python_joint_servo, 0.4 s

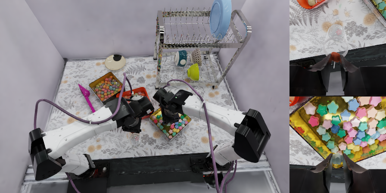R joints 45 89 65 -55 7 37, 201 -104 87, 22 3 -97, 13 -99 0, 20. L joints -61 84 77 -70 -13 -47, 147 72 158, 30 -6 -95, -20 -98 0, 18. Camera -88 26 831, 52 -2 -86, -5 -100 -1
right.servo_j([0.779, 1.559, 1.140, -0.965, 0.126, 0.649])
right.gripper.move(0.020)
left.servo_j([-1.064, 1.473, 1.344, -1.228, -0.226, -0.821])
left.gripper.move(0.018)

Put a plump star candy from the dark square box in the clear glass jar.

right.servo_j([0.780, 1.524, 1.187, -1.033, 0.128, 0.656])
right.gripper.move(0.010)
left.gripper.move(0.005)
